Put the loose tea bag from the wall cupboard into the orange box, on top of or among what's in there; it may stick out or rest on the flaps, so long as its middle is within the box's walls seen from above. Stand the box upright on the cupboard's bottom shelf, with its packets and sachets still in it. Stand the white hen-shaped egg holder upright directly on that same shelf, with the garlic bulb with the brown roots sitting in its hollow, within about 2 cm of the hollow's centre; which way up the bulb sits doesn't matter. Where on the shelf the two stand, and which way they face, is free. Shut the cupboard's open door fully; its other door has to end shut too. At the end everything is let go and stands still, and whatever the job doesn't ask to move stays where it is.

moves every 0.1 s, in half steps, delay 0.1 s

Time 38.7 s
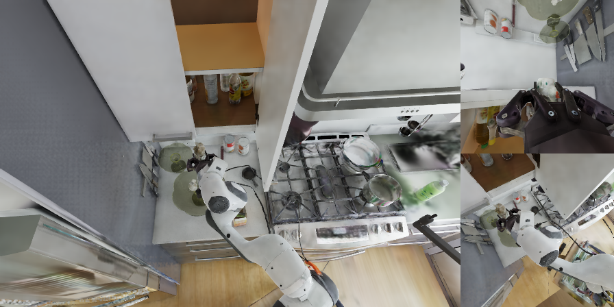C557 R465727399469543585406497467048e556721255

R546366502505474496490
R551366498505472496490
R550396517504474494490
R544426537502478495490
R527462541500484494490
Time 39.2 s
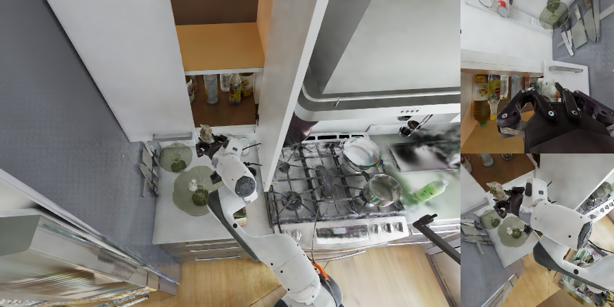C557 R475703401458538582411498455048e557721255

R514494563498488494490
R505516580498490494490
R498520567497492497490
R495524577497494497490
R493522582497494497490
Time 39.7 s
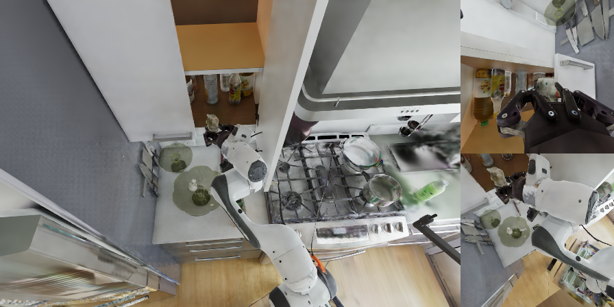C557 R480702413455538581412500452048e554724264

R482520586497494497490
R473522592497494497490
R462520590497494499490
R454518582497492499490
R459512565497492499490
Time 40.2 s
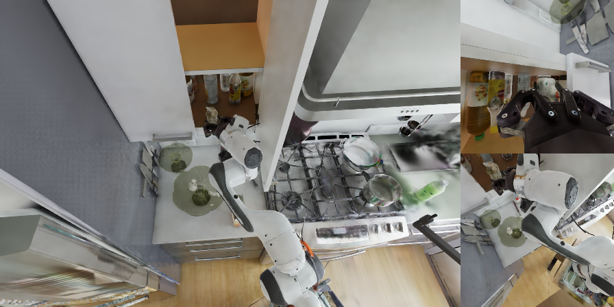C557 R477706426456539581412501452048e549730276

R465510554498494501490
R472506545498494501490
R478506536
R482506531
R486506525
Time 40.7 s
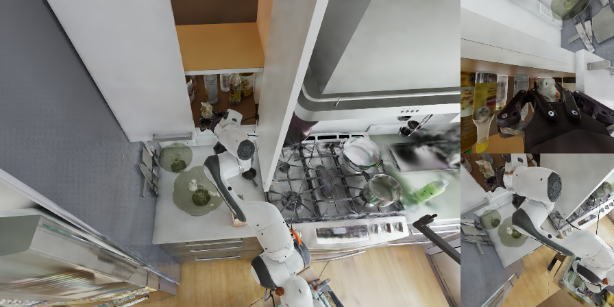C557 R472708435455538581413501451048e543740287

R492510518
R497514514
R500520511
R501520508
R502516506
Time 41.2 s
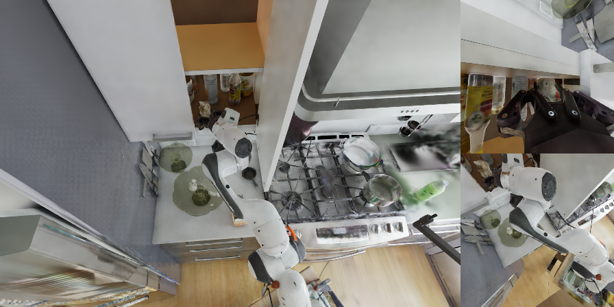C557 R470710438455538580413501450048e541745292

R501512504
R503508503
R503506503
R503506501
R503506501
R503504501
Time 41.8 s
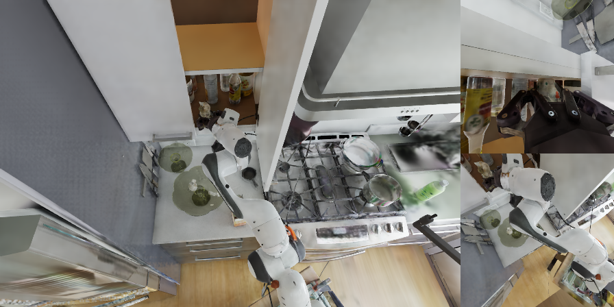C557 R470711438455539580413501450048e541745292

R503504501
R502504499
R499504498
R497504499
R497504499
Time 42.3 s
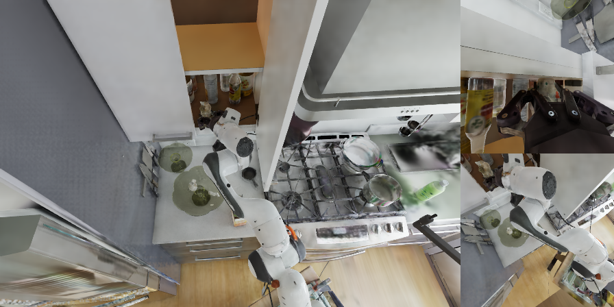C557 R470711439454539580414500450048e542745292

R497504499
R497504499
R497504499
R498504501
hold
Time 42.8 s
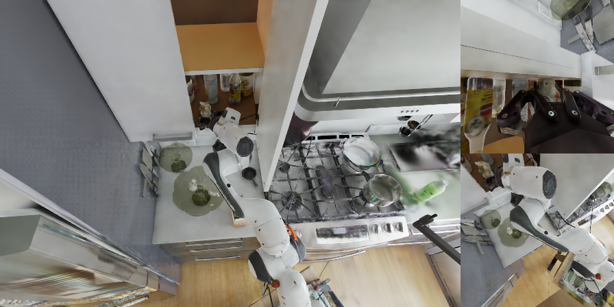C557 R470711438453539579414500449048e542745293

hold
hold
hold
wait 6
R500504500500500500514
R500504500500500500512
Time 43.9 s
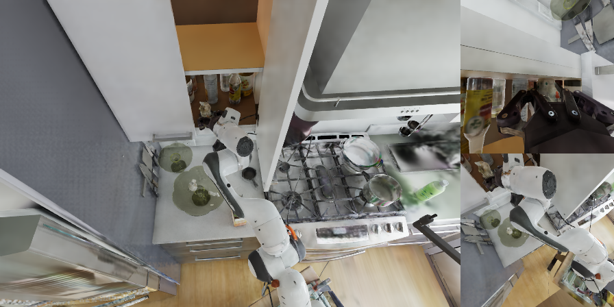C557 R470711438453539579414500449048e542745293

R500504500500500500512
R500498500500500500506
R512482482
R521470464
R534460444
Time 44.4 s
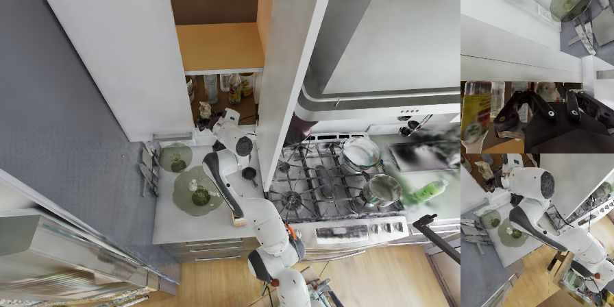C557 R470713439453540579414500449060e542744291

R544456425
R545452410
R541450401
R527448393
R517448393
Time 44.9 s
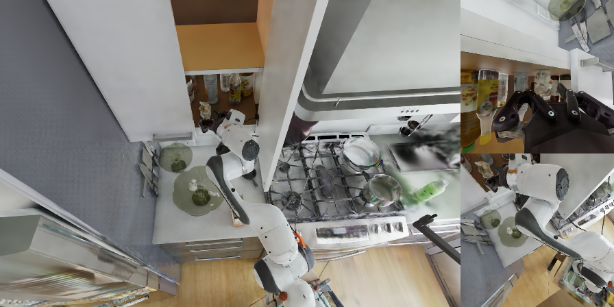C557 R475703428453539579414500449060e547734281

R506458388502500493500
R504468389502500489500
R506482405501502487500
R511510412504500477500
R515536417508500465500
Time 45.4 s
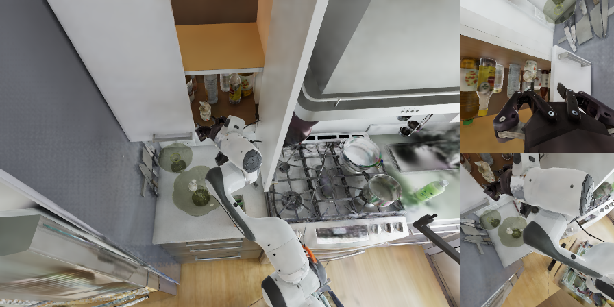C557 R472695411453539579416507446060e551726268

R517558421511496457506
R517566421514494452506
R517566423515492451506
R520564424519490450500
R518562424519490450500
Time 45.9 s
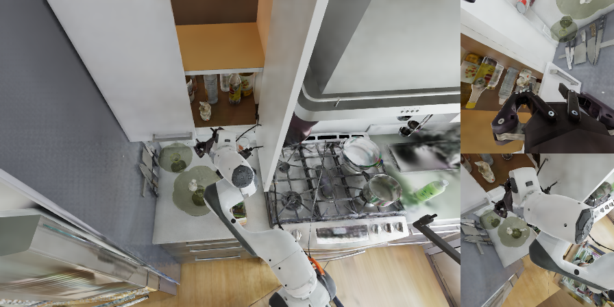C557 R472704402461546580423531445067e555722258

R518560424521490449500
R518560424521488449505
R516558425521488449505
R517556427519488450506
R517556427519488450500
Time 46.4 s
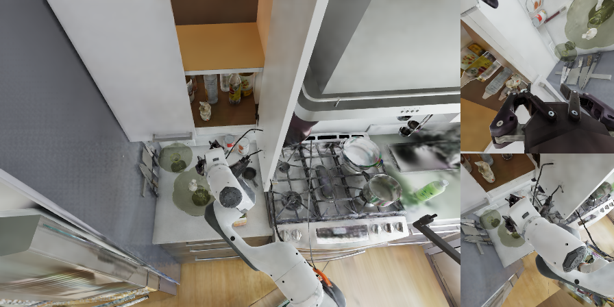C557 R472716392471549582442559445074e559720249

R518554429521488449500
R518556429521488449500
R522558429520488447500
R525558430519488448500
R530560433519488448506
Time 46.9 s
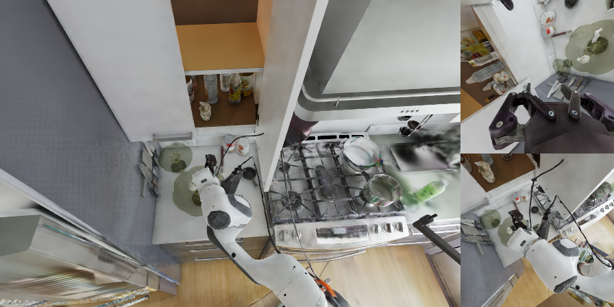C557 R471728380480547586472581449076e563719240

R534562433519488448506
R539566436519486448506
R542568437519486448500
R545572440517484449500
R546572442517482450500
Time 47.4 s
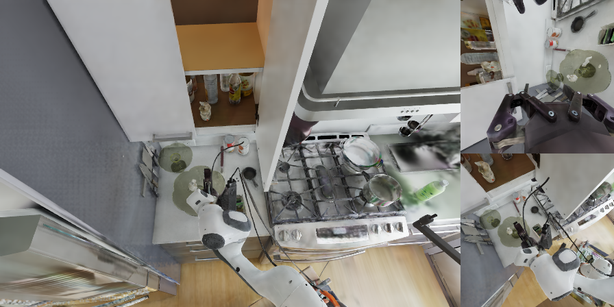C557 R474739372487545589501589455084e565719233

R549574445517482450500
R550576446517480450500
R553578449515478451500
R554578451514476452500
R557578454514476452500
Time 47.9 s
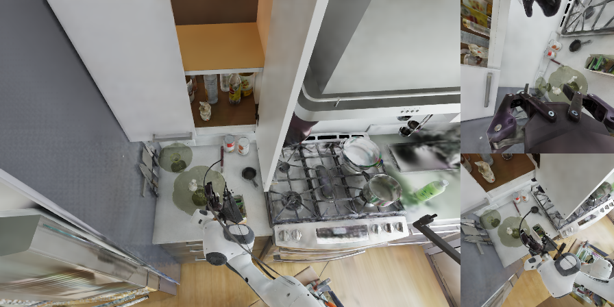C557 R481756364491541591538586465084e569720225

R560578455514476452500
R558580456512474453500
R558580456512474453500
R558580456510474453500
R559578458510474453500
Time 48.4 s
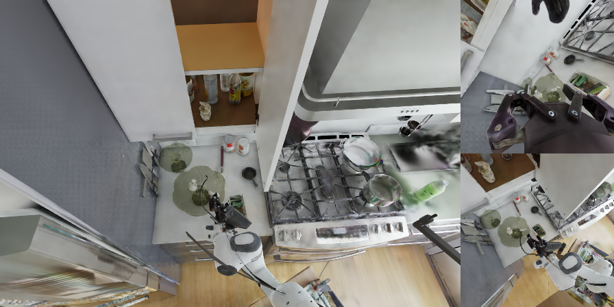C557 R490772360491538592567571478084e570721219

R557578459510474453500
R557578459510474453500
R554580458508474454500
R554582458509474456500
R554582458509476456500
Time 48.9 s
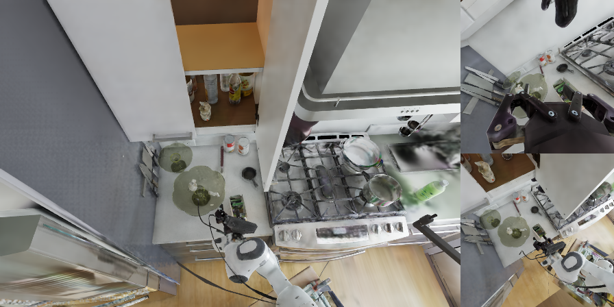C557 R498785356489536593587549492084e571722215

R556584457507476457500
R542558465504484473500
R545558466505484474500
R547560465506482472500
R540548472505486479500
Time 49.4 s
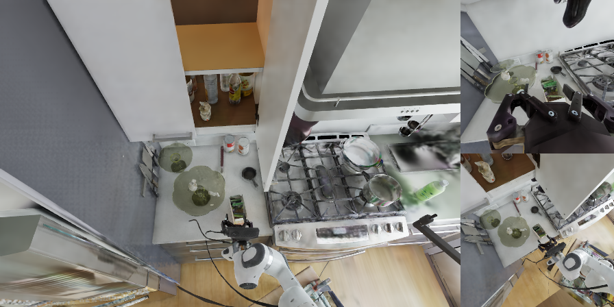C557 R505800352486535593598521507084e571722214

R544560470504488477500
R542566469505486474500
R538560470504486477500
R528570478502490484500
R518572486502492493500
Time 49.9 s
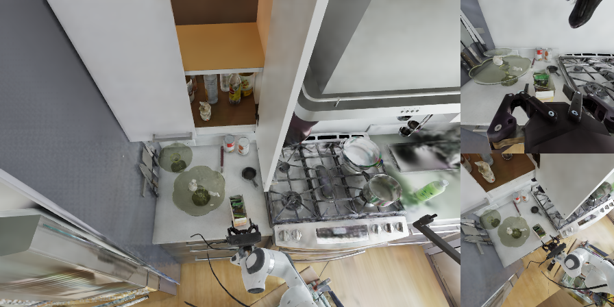C557 R512810349485534593599503514084e571722215

R510572492500494496500
R504564494
R501556497
R497548499496498506500
R497542499496498506500
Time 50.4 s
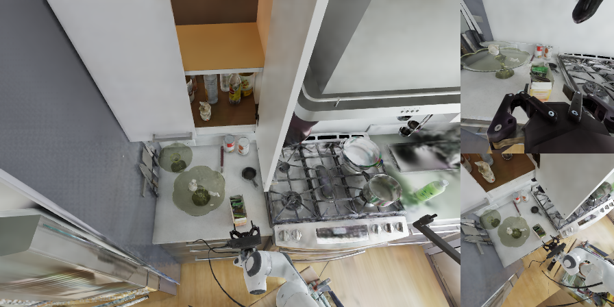C557 R514820349486534593599497516084e569720221

R497538497497498508500
R497534497497498508500
R497530497497498508500e486496520
R497528497497498508500e488498518
R497526497497498508500
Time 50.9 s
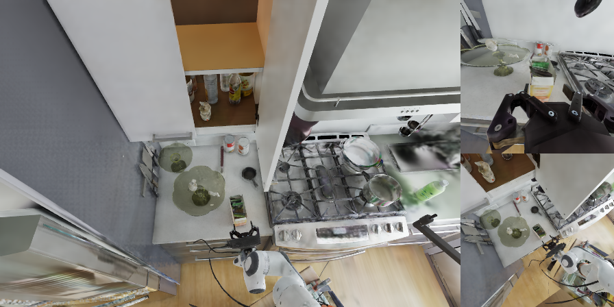C557 R514825350485534593599497516084e567719227

R499522496498498505500
R499516496498498505500
R499512496498498505500
R500508496497498508500
R500506496497498508500
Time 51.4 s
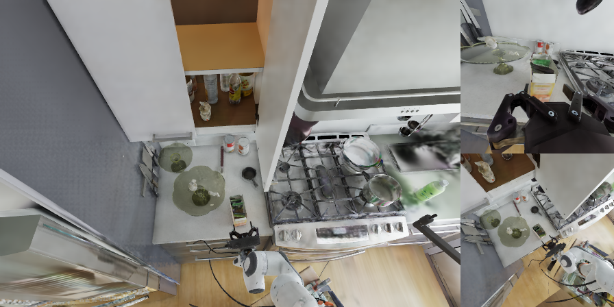C557 R513827350485534593599497517084e566719229

R500504496497498508500
R500506496498498505500
R500506494
R502506493
R502504493
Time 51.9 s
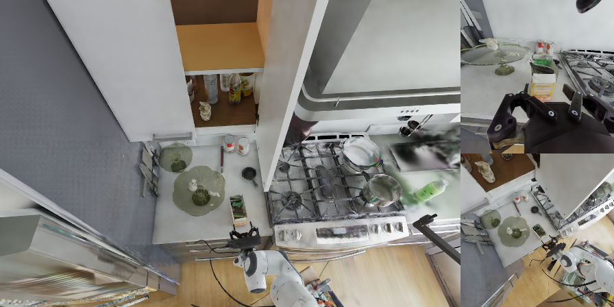C557 R513828350483534593598500518084e566719229

R502502495
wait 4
R500496500
R500496500
R500496500
R500496500
R500496500
hold
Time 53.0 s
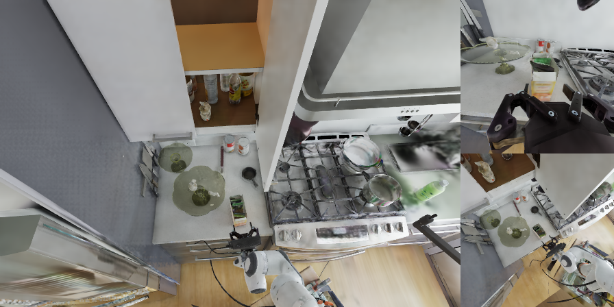C557 R513828350483534592598500518084e566719229

hold
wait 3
R498508511
R496514523
R494524539
R489534554
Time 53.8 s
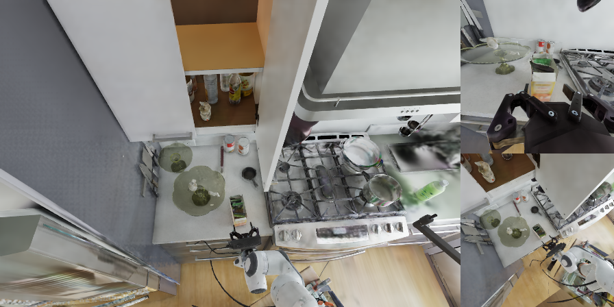C557 R514828350483534593598499518084e565719231

R483542562
R483548567
R483548562
R484548560
R488536546
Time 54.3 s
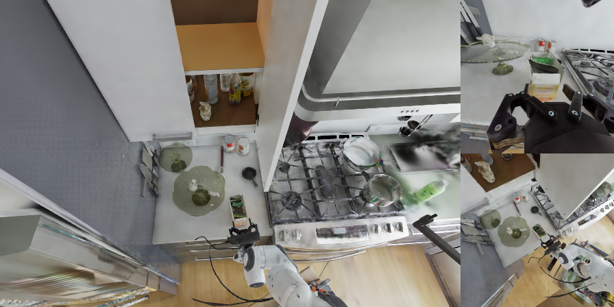C557 R512833357483534593598499519084e562719239

R490528536
R493518526
R495512521
R496510519
R496508519
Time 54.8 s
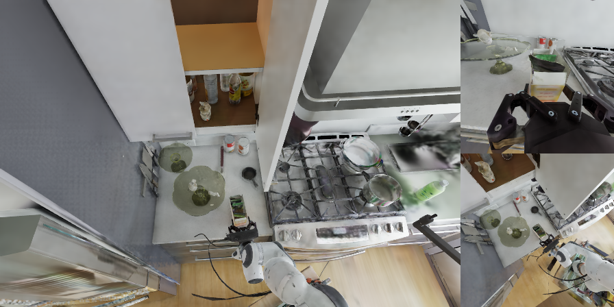C557 R511835360483534592598499518084e560719245

R496510517498502501460
R496510512498502501460
R494508507498502501460
R496506501500500500460
R497506499500500500460
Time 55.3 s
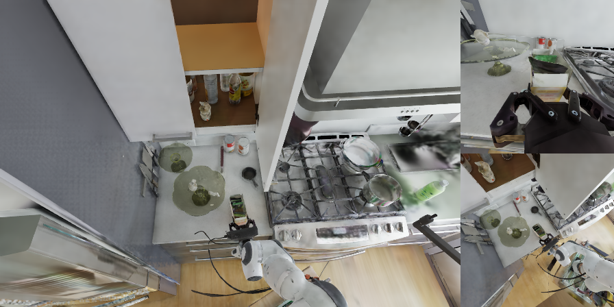C557 R511836363484534593598500517072e559719247

R499506496498500501460
R498486494
R500468494
R496426484
R494384474
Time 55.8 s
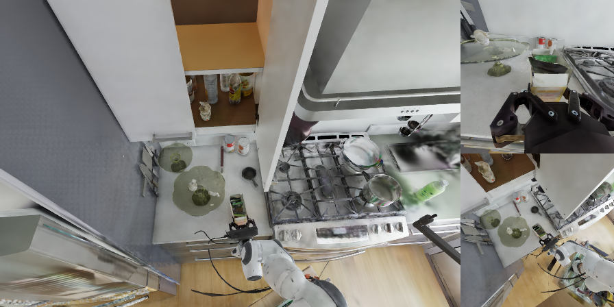C557 R511835363484535592599501517072e560719245

R491340465
R497352469507500497490
R499336464510500498490
R502334467509502496490
R504324471509502496490
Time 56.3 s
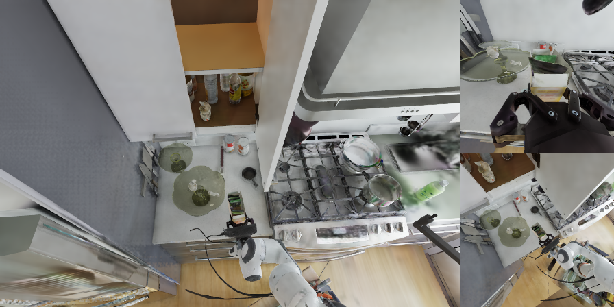C557 R508817359484538591599502517072e565719231

R505354479511502496490
R501348491513504495490
R498344501512506493490
R492332518512510493490
R487318528514510492490
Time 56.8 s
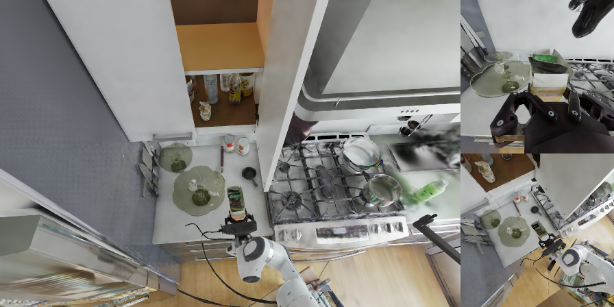C557 R506794358488536593599502512072e567721217

R492360523514506492490e479516452
R490362523514506492490e484512465
R489362528512506491490
R486344535510508492490
R484326543512508493490
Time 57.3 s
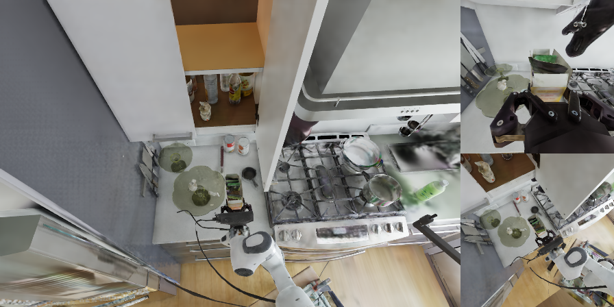C557 R503771364493533594600501507072e565722213

R481322546510506494490
R480326548509504495490
R477330552504502494490
R474334555502500495490
R470334556
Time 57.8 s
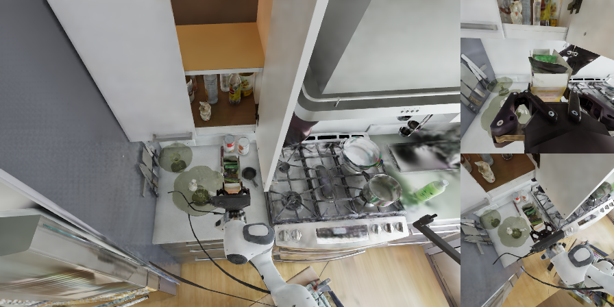C557 R500743373496530595600501504072e566721217

R468334557500496496490
R468332555500496496490
R468330555499494496490
R475328557
R479326557
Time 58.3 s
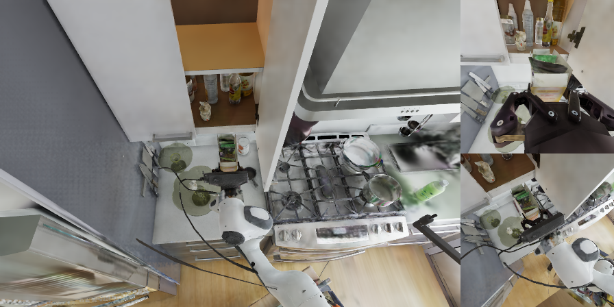C557 R496717383494531595600501506072e566719229

R489326560
R496324562
R496366545
R493408526
R490444508
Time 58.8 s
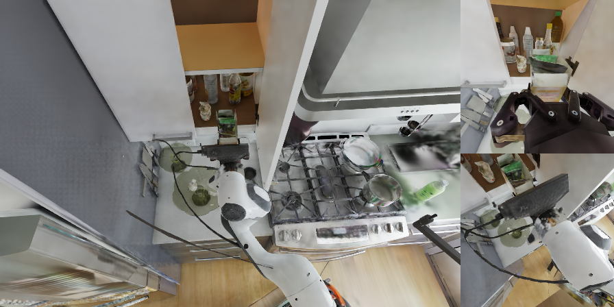C557 R496695393495531595600501505072e563719241

R490462495
R494466490
R499464485
R501466485
R502478489
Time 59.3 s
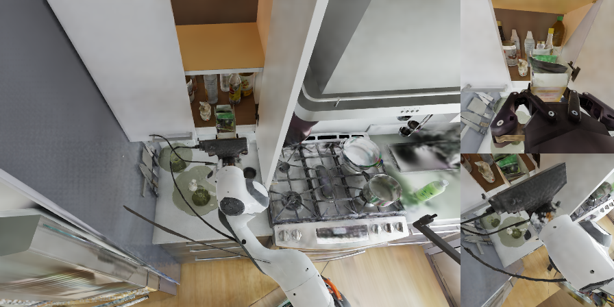C557 R495691393494531595600500507072e562719244

R501490491
R502502495
R500506496
R501506497
R501506497
R503506497
R503504497
R504504499
R503504497
R503502497
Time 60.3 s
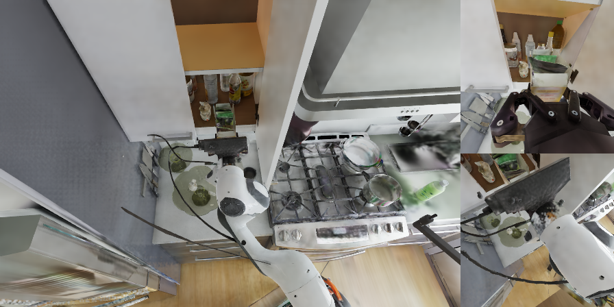C557 R495690393494531595600499507072e562719244

R504502499
hold
hold
hold
hold
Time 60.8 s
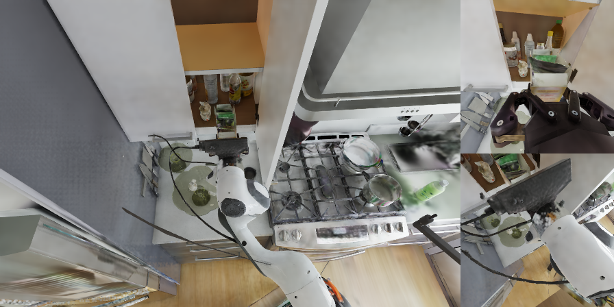C557 R495690392494531595600499507072e562719244

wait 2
R497498520
R496498540
R496498568
R493496593
R489492609
R488488618
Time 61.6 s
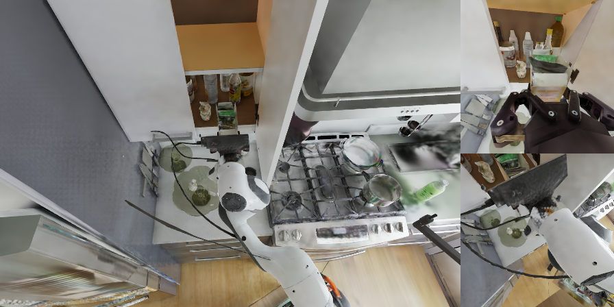C557 R497692399494532595600500506072e560720249

R484488620
R483486616
R479488613
R478488609
R478490605
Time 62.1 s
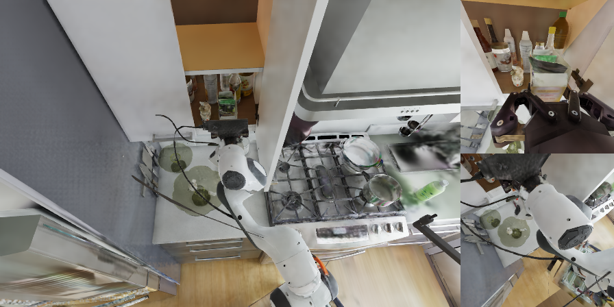C557 R496693416494532594600501506072e555724264

R481490595
R481490580
R483494567
R485498555
R486500546
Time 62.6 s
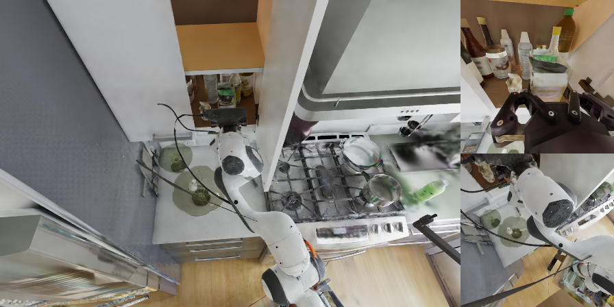C557 R495694429493531595600501507072e551730276

R485502540
R486500531
R488506524
R488510518
R489514515
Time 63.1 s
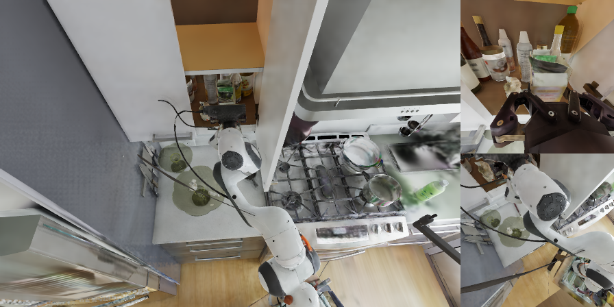C557 R495695433493531595600501507072e549733281

R488514513
R490510512
R489508511
R490504508
R490504508
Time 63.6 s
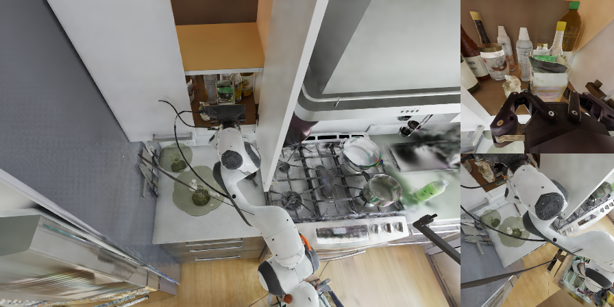C557 R495697434494531595600501506072e549734282

R490502508
R490502508
R490502508
R490500506
R491498505
R493498503
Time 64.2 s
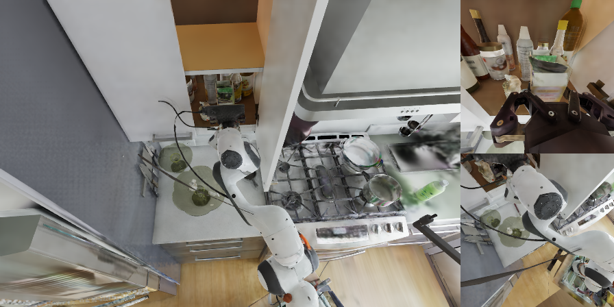C557 R494697435493531595600500507072e549734282

R496498501
hold
hold
hold
hold
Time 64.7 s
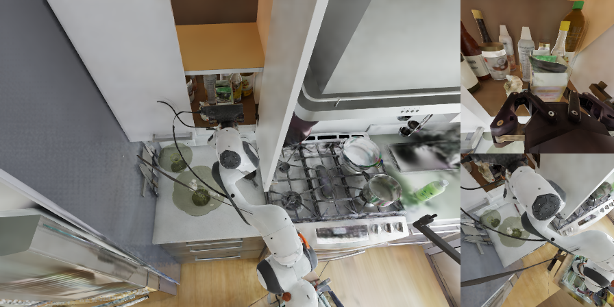C557 R493697435493531595600499507072e548735283

hold
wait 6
R501500497501500502514
R500500500501500502514
R500500500501500502514
R500504500498500501507
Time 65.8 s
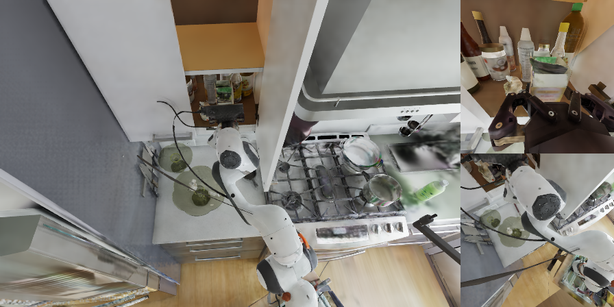C557 R493696435493530595600500507086e548735283

R502506482
R503506463
R503502437
R507502412
R507504395
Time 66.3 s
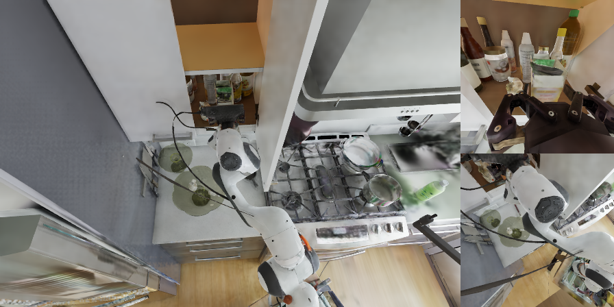C557 R493693430493529596600499507086e550732278

R509510383
R508518394
R508524392
R508526392
R505526397
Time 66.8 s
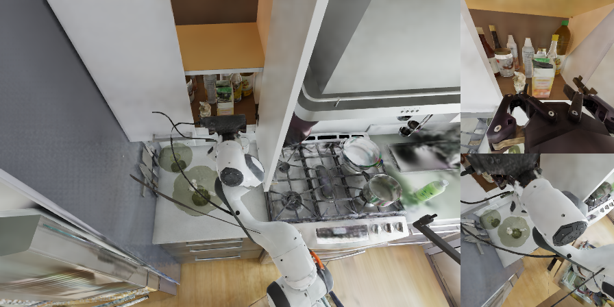C557 R494689414493529596600499507086e555723262

R508526394496500506491
R511528391497500508491
R513530388495500510494
R518532386496498512484
R519534383495498515484
